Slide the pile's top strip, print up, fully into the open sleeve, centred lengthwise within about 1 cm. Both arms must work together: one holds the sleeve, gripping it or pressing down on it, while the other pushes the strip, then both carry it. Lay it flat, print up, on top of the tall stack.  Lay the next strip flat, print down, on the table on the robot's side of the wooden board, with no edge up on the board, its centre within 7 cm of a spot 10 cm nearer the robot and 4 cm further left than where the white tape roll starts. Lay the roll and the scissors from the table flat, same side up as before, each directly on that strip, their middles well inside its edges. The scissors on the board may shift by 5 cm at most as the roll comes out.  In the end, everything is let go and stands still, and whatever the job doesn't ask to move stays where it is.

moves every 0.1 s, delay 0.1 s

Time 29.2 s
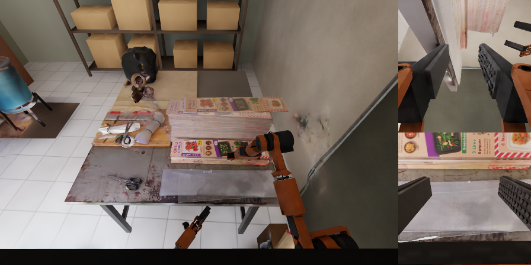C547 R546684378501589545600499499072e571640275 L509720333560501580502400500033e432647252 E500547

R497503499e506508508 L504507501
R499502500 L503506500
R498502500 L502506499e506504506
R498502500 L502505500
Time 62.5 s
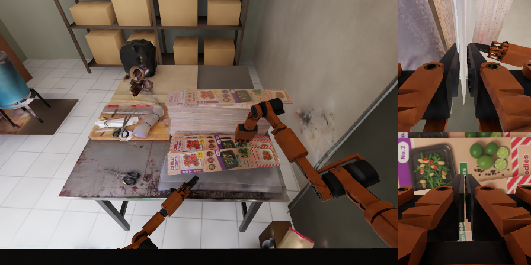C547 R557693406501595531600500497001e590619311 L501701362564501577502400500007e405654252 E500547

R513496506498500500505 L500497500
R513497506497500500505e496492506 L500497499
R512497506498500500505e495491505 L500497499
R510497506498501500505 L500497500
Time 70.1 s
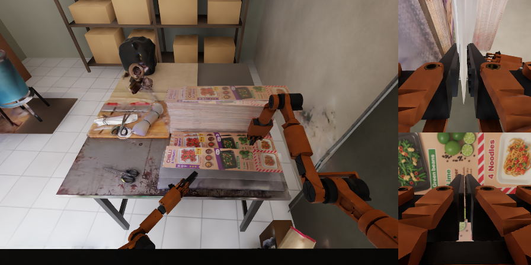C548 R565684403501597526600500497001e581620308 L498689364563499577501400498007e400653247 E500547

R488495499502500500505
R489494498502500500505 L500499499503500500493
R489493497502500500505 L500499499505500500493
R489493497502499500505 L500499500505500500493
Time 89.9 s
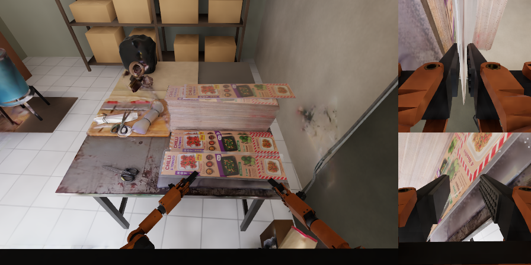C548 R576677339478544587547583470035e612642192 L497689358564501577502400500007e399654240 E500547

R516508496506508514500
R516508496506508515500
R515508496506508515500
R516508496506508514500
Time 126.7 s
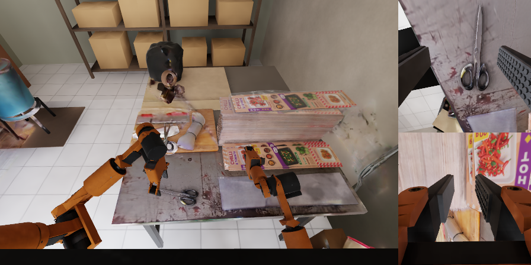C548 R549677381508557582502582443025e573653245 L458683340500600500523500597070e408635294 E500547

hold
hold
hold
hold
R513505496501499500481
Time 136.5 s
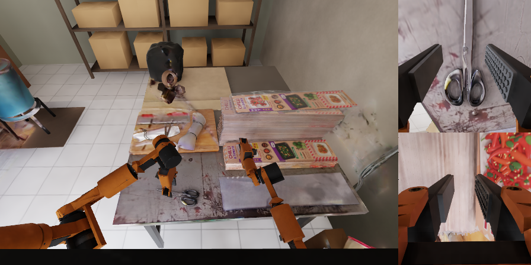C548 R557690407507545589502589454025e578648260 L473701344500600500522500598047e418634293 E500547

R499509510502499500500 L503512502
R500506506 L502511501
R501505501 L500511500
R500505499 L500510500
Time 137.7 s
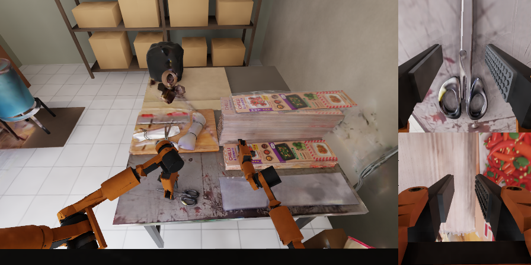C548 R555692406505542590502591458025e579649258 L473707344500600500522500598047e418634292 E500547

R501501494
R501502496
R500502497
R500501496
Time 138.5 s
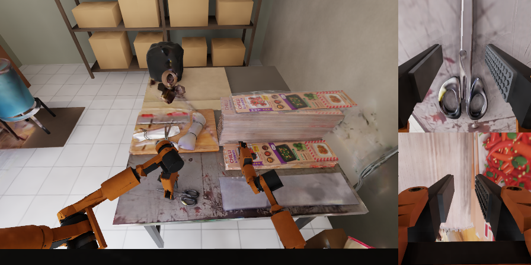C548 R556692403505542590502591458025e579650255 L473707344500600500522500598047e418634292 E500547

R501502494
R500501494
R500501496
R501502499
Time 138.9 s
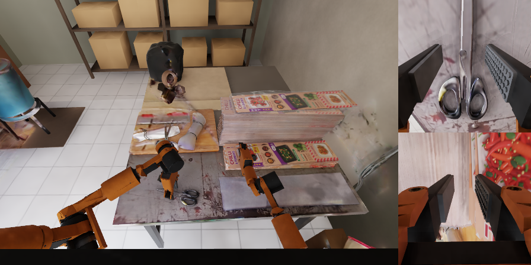C548 R556692401505542590502591458025e580650253 L473707344500600500522500598047e418634292 E500547

R501502499
R500501499
hold
R501501494
R501500488
R500499486
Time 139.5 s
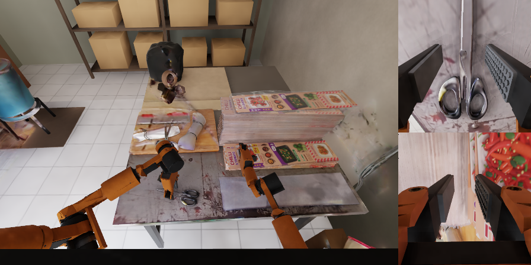C548 R556692399505542590502591458025e580651251 L473707344500600500522500598047e418634292 E500547

R500498487
R501494486
R501490485
R502492476499499500500
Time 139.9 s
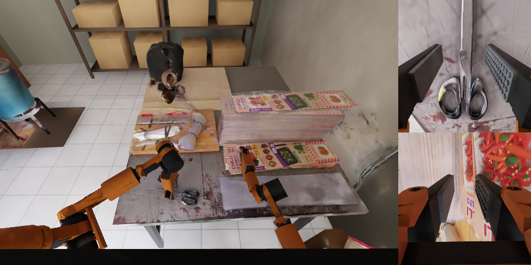C548 R557691392506544590502590456025e582652245 L473707344500600500522500598047e418634292 E500547

R504493469499498500500
R503497480
R503500480500498500500
R503500471500497500500
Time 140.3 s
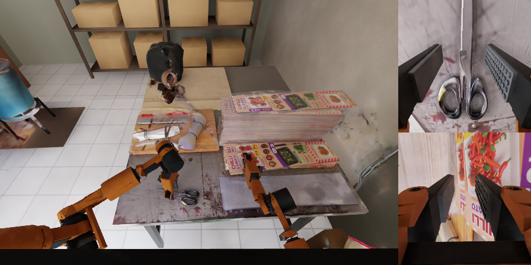C548 R557689382503544590504590456025e586653235 L473707344500600500522500598047e418634292 E500547

R504503467499497500500
R503501480
R503501484
R502500483500499500500
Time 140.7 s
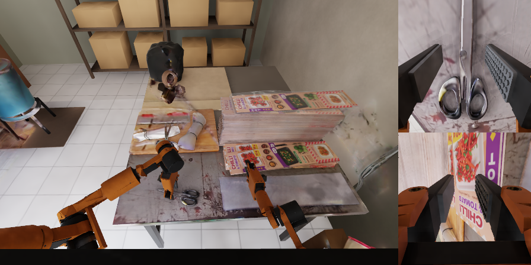C548 R559690372501545589505589455025e591653227 L473707344500600500522500598047e418634292 E500547

R502501484499498500500
R502500488
R501499490e500498488
R500500491e499498489
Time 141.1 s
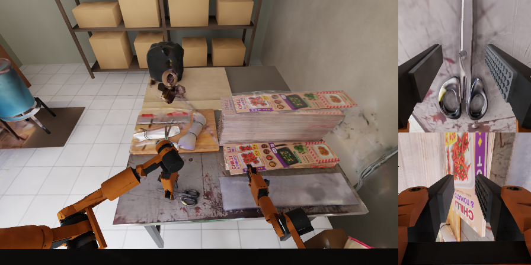C548 R560691366500546589507588454025e594653222 L473707344500600500522500598047e418634292 E500547

R501500494500499500500
R501499495
R501499495e500499493
R500499495
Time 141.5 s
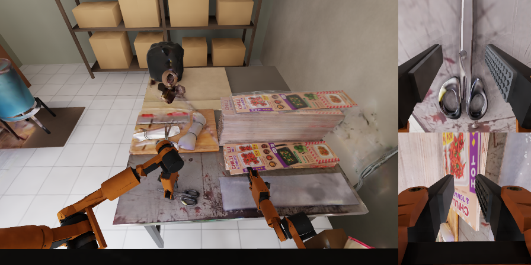C548 R560691363499547588507588454025e595652219 L473707344500600500522500598047e418634292 E500547

R501499496
R500498497
R500498499
hold
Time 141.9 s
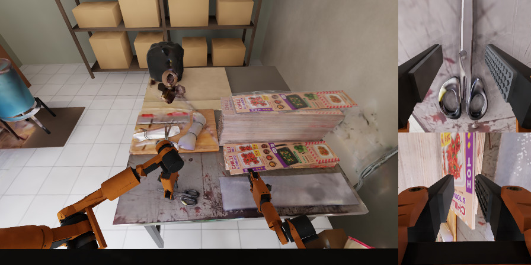C548 R560691362499547588507588453025e594652219 L473707344500600500522500598047e418634292 E500547

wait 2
R498495515501501500500
R496492529502502500500
R495489534502503501500
R495493534
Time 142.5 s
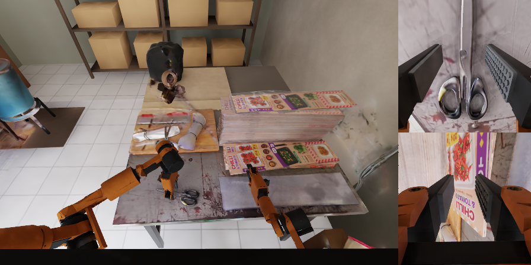C548 R559689371501545589505589455025e590653225 L473707344500600500522500598047e418634292 E500547

R495496536502501500500
R496497535502502500500e483498528
R495500534e483497529
R494503535
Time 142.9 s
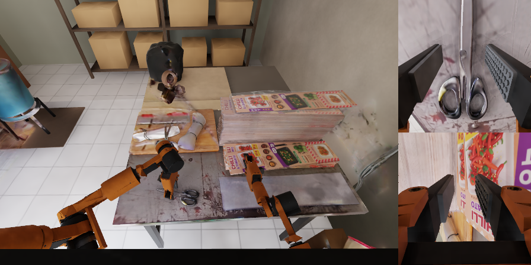C548 R557689385503544590504590456025e585653238 L473707344500600500522500598047e418634292 E500547

R495502529
R496503522
R497506519
R499504511
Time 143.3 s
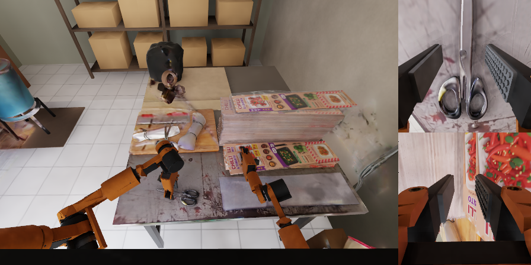C548 R556692395503544590504590456025e582652247 L473707344500600500522500598047e418634292 E500547

R500502503
R500504500
R500504497
R501502494
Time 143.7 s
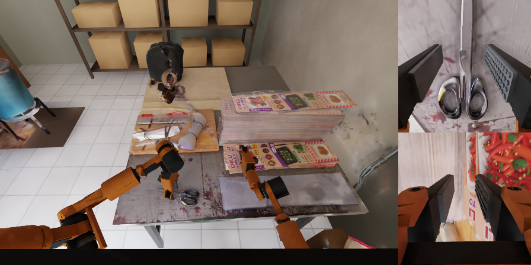C548 R556692396503543590504590457025e581651248 L473707344500600500522500598047e418634292 E500547

R501501491
R501501490
R501501491
R501501493
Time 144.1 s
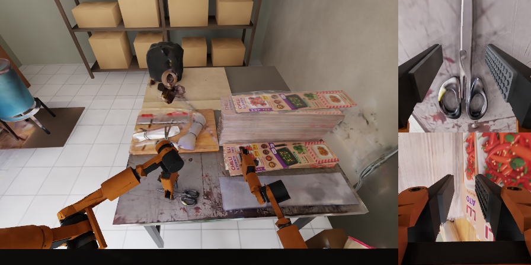C548 R556692393502543590504590457025e581652245 L473707344500600500522500598047e418634292 E500547

R501501494
R501500494
R501501494
R501501495
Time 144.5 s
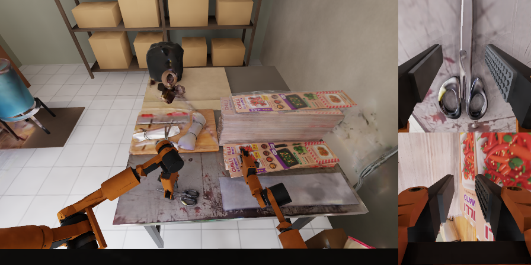C548 R556692391502543590504590457025e582652243 L473707344500600500522500598047e418634292 E500547

R501500495
R501500497
hold
hold
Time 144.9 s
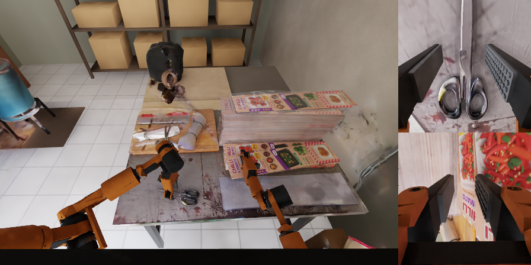C548 R556692389502543590504590457025e582652241 L473707344500600500522500598047e418634292 E500547

hold
R500499499 L502494500501501499500
R500498499 L503488501
R500497499 L503486502
R500496499 L504487501500500499500
R500496499 L505486501
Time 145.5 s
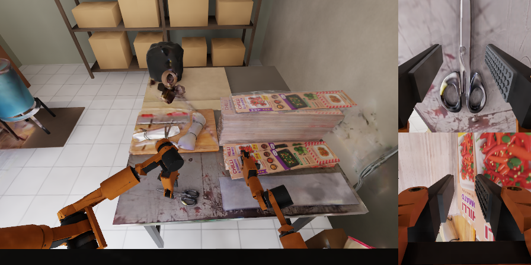C548 R557692389503543590504590456025e582652241 L474703345500600501523499597047e419634292 E500547

R500495499 L504486501501500499500
R500496499 L503491501
R500498498 L506494502501500498500
R501498497 L510493504501500498500
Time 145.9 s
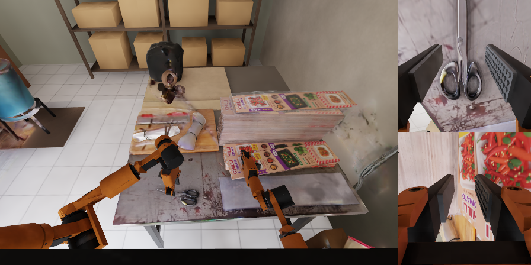C548 R557691388503544590504590456025e583652240 L476699345502600502524498597047e419633293 E500547

R501497496 L512493504502500498500
R501497495501499500500 L513493504502500497500
R500497496 L513493504502500497500
R501498496 L512492504502499497500
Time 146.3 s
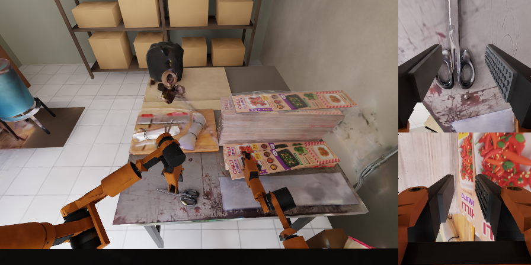C548 R557691386502543590504590457025e584653239 L481696347506600504523494597047e421633294 E500547

R500498497 L508495503
R500499497 L508497503501500498500
R500498497 L512497504502500497500
R500498496 L513497504502500497500
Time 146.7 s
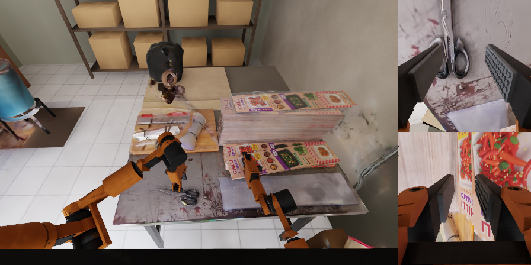C548 R557690384502543590504590457025e584653237 L486694348510599507523491597047e422632294 E500547

R501498495 L513497504502500497500e501497503
R501499495501499500500 L514497505502500497500e500497503
R500498496 L514497505502500497500
R500498496 L513497504502500497500
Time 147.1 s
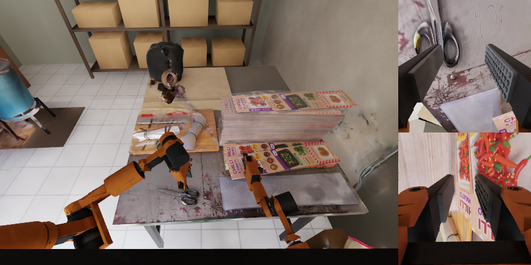C548 R558690382501543590505590457025e585653235 L492692350515598510522487597047e423632294 E500547

R500498497 L510498503
R500499496 L510498503502500498500
R501499495501499501500 L512498504503500497500
R501499494 L513497505502500497500
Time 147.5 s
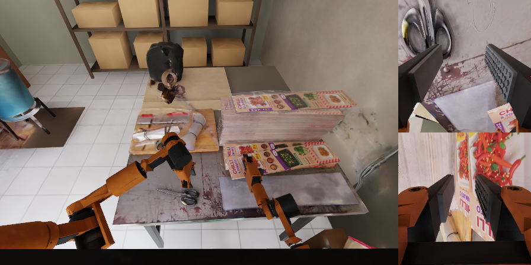C548 R558690381501542591505591458025e586653233 L496692352518598513522483596047e425632294 E500547

R501499494 L514497505502500497500
R501499494 L514497504502500497500
R501499494 L514497504502500497500
R501499494501499500500 L514497505502500497500
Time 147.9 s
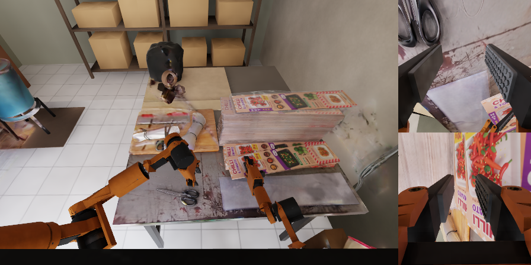C548 R558690378500542591505591458025e588653230 L502690354522596516521479596047e427632294 E500547

R500499496 L510498504
R501500495 L510498503502500498500
R501499494 L512497504502500497500e499498502
R501500493501499500500 L513497504502500497500e500497503
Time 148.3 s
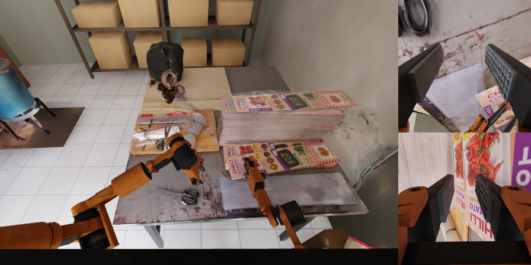C548 R559690376499541591505591459025e589653228 L507689356526595519520476595047e428631294 E500547

R501500494 L513496505502500497500
R501500493 L513497505502500497500
R500500493 L514497504502500497500
R501500493501499500500 L514497504502499497500
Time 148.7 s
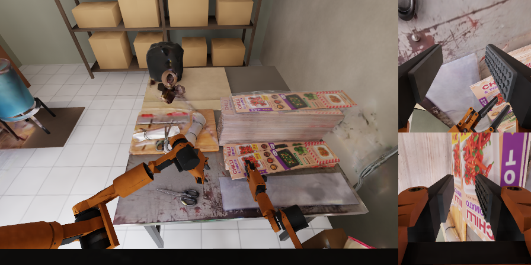C548 R559691373499541591505591459025e590653225 L513688358530593521519472594047e429631294 E500547

R501499495 L510498503
R501499495 L510498503502500498500
R500499494 L512497504502500497500
R501500494501499501500 L513497505502500497500
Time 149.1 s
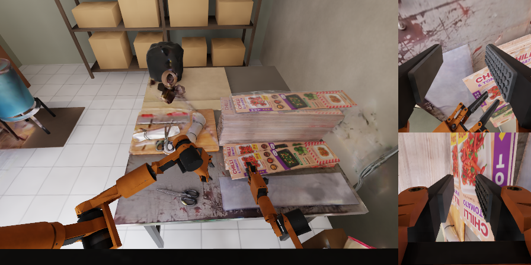C548 R560691370498540592506591460025e591653222 L518687359533591524518469593047e431631294 E500547

R501500494 L513497505502500497500
R502500493e498498490 L514497504502500497500
R501500493e497498490 L514497504502500497500
R500500493501499501500 L513497505502500497500
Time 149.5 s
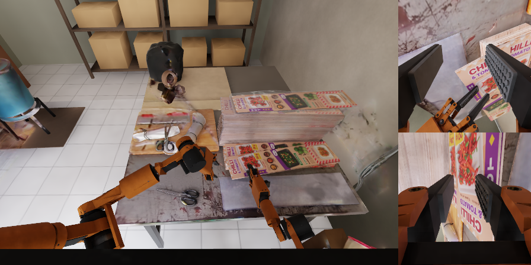C548 R561692367497540592506592461025e592652219 L523686362537589527516465592047e433631293 E500547

R500499495 L510498503502500498500
R501500495 L510498503502500498500
R501499494 L512497504502500497500e500497503
R501500493501500500500 L514497505502500496500e501497503
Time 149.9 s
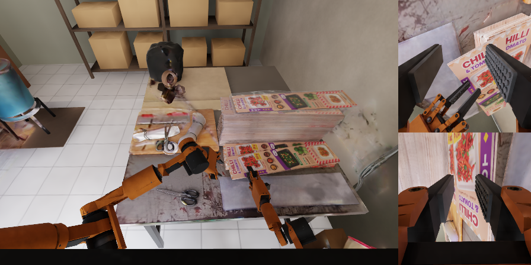C548 R560692365495539592506592462025e593652216 L529685363541586529515462591047e434630293 E500547

R501500493 L513497505502500497500
R501500493 L513497504502500497500
R501499494501499500500 L514496504502500497500
R501499494 L513497504502500497500
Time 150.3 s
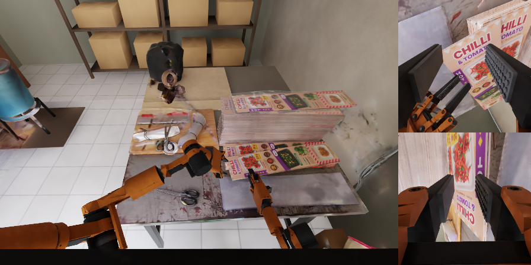C548 R561692362495538593506593463025e593651213 L534684365544584532514458590047e436630293 E500547

R501500495 L510498503
R500500495 L509498503501500498500
R500499495501499500500 L509497503502500498500
R501499496 L509498503
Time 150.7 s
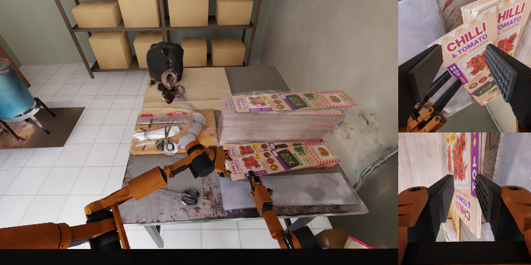C548 R561692360494537593506593463025e594650211 L538683366547581534513456589047e438629293 E500547

R501499496 L508498503501500498500
R500499497 L507498502
R500499497 L506499502501500498500
R500499497 L506499502
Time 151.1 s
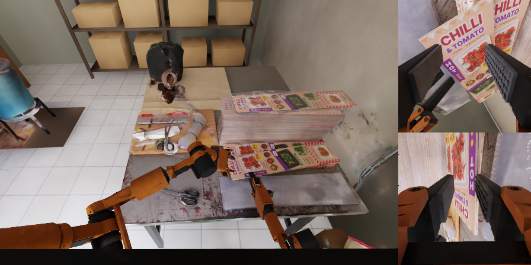C548 R561693358494537593507593464025e594650209 L541682367549580535512454588047e439629293 E500547

R500499498 L505498502
R500499498 L504498502501500499500
R500499498 L505499501
R500499498501499501500 L504499501501499499500e498498503
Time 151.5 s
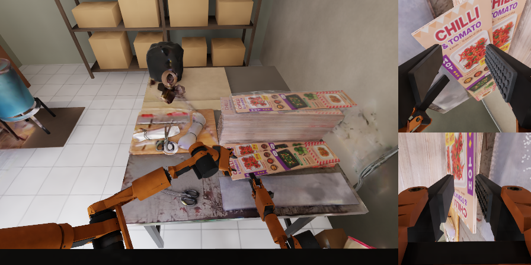C548 R561693357494537593507593464025e595650208 L543682368550579536511453588047e440629293 E500547

R500499498 L504499502e498498504
R501499498 L504499502501500499500
R500499498 L505498502
R500499498 L504499501
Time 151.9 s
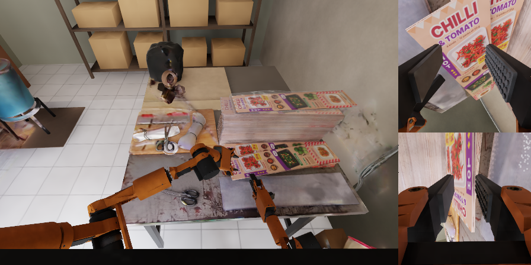C548 R562693356493536593507593464025e596650207 L545682368551578537510452587047e440628293 E500547

R500499498 L504499501501500499500
R500499498 L505499502
R500499498 L504499502
L502499500
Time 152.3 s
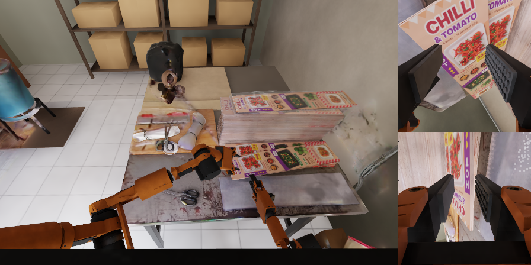C548 R562693355493536593506593464025e596649207 L547682369552577537510451587047e441628293 E500547

L501499500
R500498501
R500498501
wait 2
R497504501508499501500 L500502499500500499460
R495509502516499503500 L500505498500500499460
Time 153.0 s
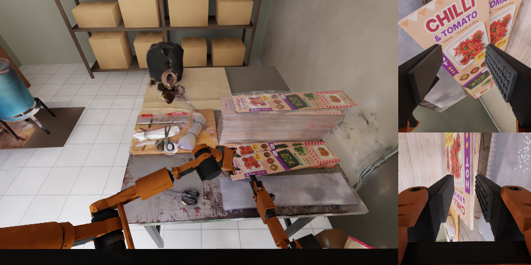C548 R563692357493530595506595470025e590648207 L547681369552576538509451587038e441628293 E500547

R493513501517500503500 L500506499500500500468
R491510503516500503500 L501506498500500500487
R493504508509500503500 L501505499
R496500514503500502500 L500505499500500500506
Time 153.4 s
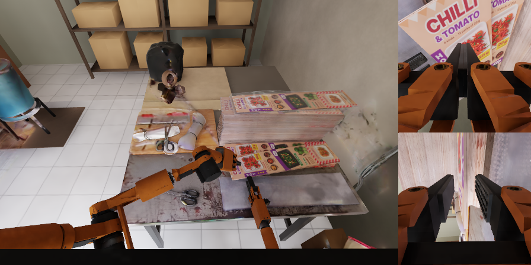C548 R559698357491511599502599489025e573646209 L547684368553576538509451587000e441629292 E500547

R497499515502500501500 L500504499500500500506
R499500509 L500502499500500500506
R500499509e507503508 L500502499500500500505
R498499510e507504508 L500503499500500500505
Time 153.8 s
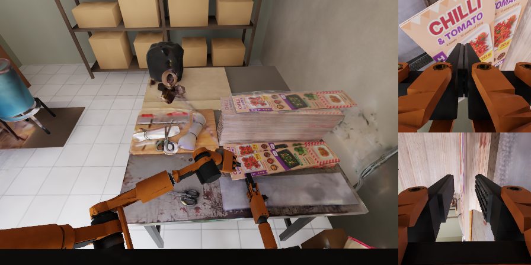C548 R558697362491508599501600492025e572648215 L548685368553576538509451587000e441629292 E500547

R498498511 L500503499500500500505
R499498510 L500503499500500500505
R499496507 L500504499500500500505
R499494504 L500505499500500500505
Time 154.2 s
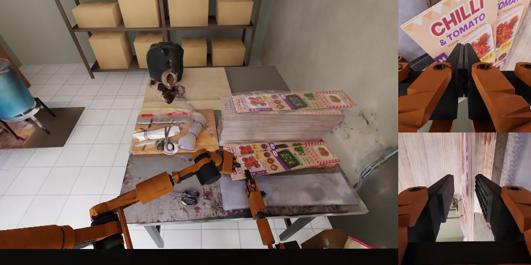C548 R557697366491509599501600491025e573648217 L548686368553576538509451587000e441629291 E500547

R499495502 L501503499500500500505
R500495501 L501503499500500500505
R500494501 L500504499500500500505
R500494500 L500504499500500500505
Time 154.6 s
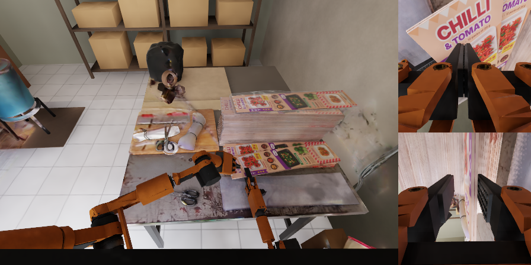C548 R557694367491508599501600492025e573649217 L547688368553576538509451587000e441630291 E500547

R500496500e507501498 L500502499500500500505
Re507502500 L500502499500500500505
L500504500500500500505
L500505500500500500505
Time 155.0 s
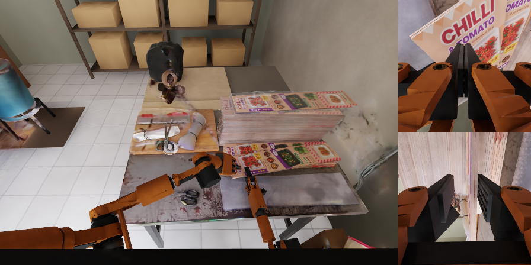C548 R557693366491509599501600491025e575649216 L547690367553576538509451587000e441630290 E500547

L500505500500500500505
L500504500500500500505
L500504500500500500505
L500503500500500500505
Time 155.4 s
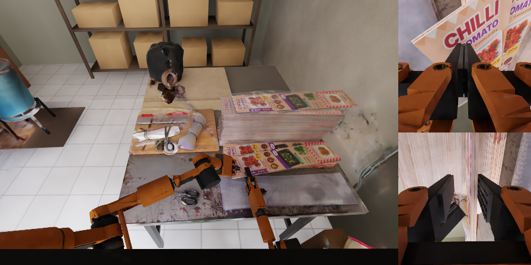C548 R557693366491509599501600491025e575649216 L548692367553576538509451587000e441630290 E500547

L500503500500500500505
L500504500500500500505
L500505500500500500505
L500504500500500500505
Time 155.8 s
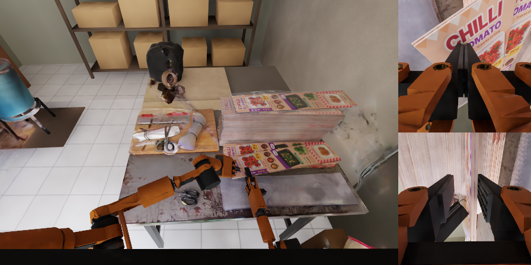C548 R557694366491509599501600491025e575649216 L548693367553576538509451587000e441630290 E500547

L499502500500500500505
L499500500500500500505
L500500499500500500505
L500500500500500500505
L500500500500500500505
L500500500500500500505
R500500503 L500500500500500500505
R499500506 L500500499500500500505
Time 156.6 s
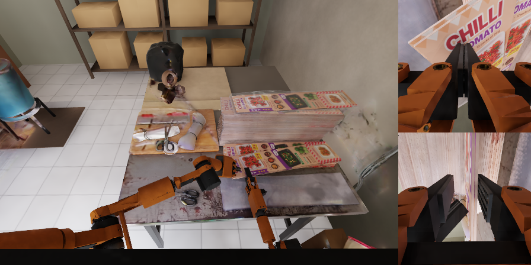C548 R557694366491509599501600491025e575649216 L548693367553576538509450586000e442631289 E500547

R499499504 L500500499500500500505
R500499504 L500500499500500500505
R500500505 L500500499500500500505
R499500505 L500500499500500500505
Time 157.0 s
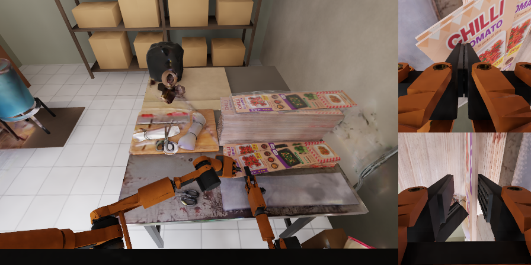C548 R557694368491509599501600491025e575649218 L548693367553575538509450586000e442631289 E500547

R499500505 L500500499500500500505
R500499503 L500499499500500500505
R500499503 L500499500500500500505
R499500504 L500500500500500500505
